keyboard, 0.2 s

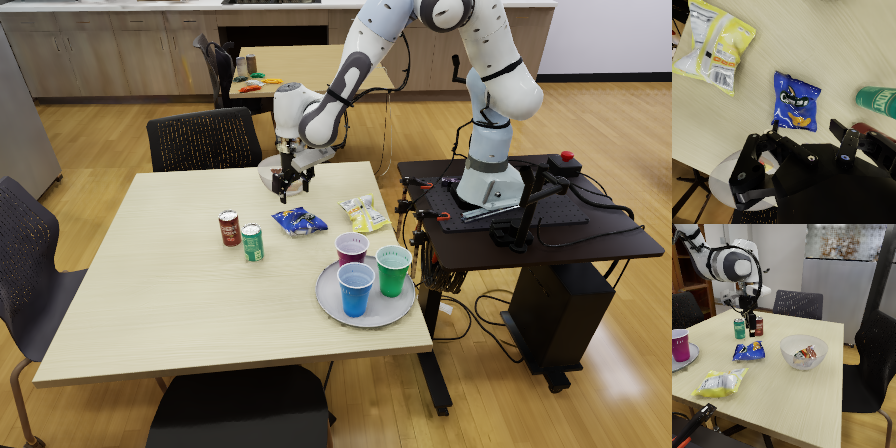R -126 748 1142, 0 100 -1, -69 -1 -73, 87. Camera 859, 0 60 80, 100 0 0

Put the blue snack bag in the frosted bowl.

> f3
